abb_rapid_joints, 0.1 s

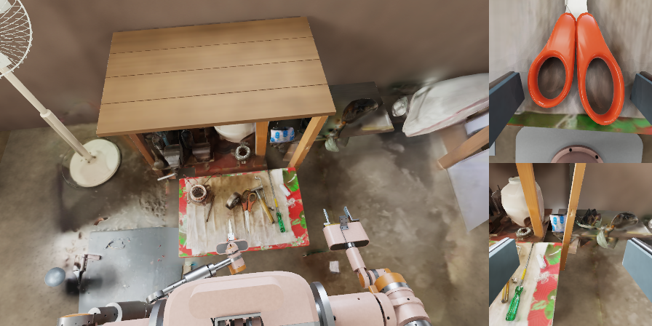R joints 61 -73 -81 -121 19 22 -1, 373 -408 358, 94 1 -34, 2 -100 3, 78. L joints -95 -106 155 -56 21 67 -75, 372 28 19, 31 2 -95, 4 -100 -1, 78. Camera 1 -23 1516, 48 -3 -88, -10 -99 -2
T_ROB_R: MoveAbsJ [60.8,-72.7,-80.7,-120.8,19.2,22.4,-1.1], vmax, fine, tool0;
T_ROB_R: g_MoveTo 78.0;
T_ROB_L: MoveAbsJ [-94.8,-106.0,154.9,-56.0,20.7,67.3,-75.4], vmax, fine, tool0;
T_ROB_L: g_MoveTo 78.0;

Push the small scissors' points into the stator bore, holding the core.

T_ROB_R: MoveAbsJ [61.0,-72.5,-80.6,-120.6,19.3,22.5,-1.0], vmax, fine, tool0;
T_ROB_R: g_MoveTo 77.4;
